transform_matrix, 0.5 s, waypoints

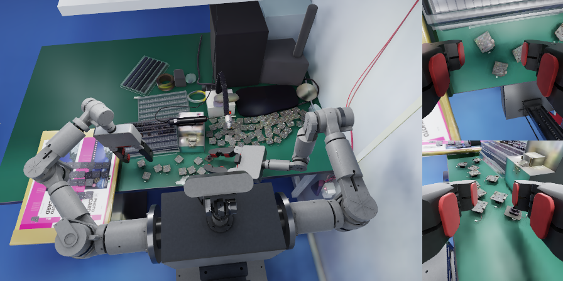R 412 3 79, 35 85 -40, 92 -38 -1, 77. L 462 367 93, -1 -14 -99, -16 -98 14, 106. Camera -160 24 1284, 50 -3 -87, -10 -99 -2
right matrix: 0.162 0.923 0.349 0.412 0.361 -0.385 0.850 0.003 0.919 -0.012 -0.395 0.079; gripper: 0.077
left matrix: 0.988 -0.157 -0.007 0.462 -0.157 -0.978 -0.138 0.367 0.015 0.137 -0.990 0.093; gripper: 0.106

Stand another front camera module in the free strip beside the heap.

right matrix: 0.162 0.923 0.349 0.412 0.361 -0.385 0.850 0.004 0.919 -0.012 -0.395 0.080; gripper: 0.106
left matrix: 0.988 -0.152 -0.015 0.460 -0.153 -0.978 -0.139 0.368 0.007 0.140 -0.990 0.090
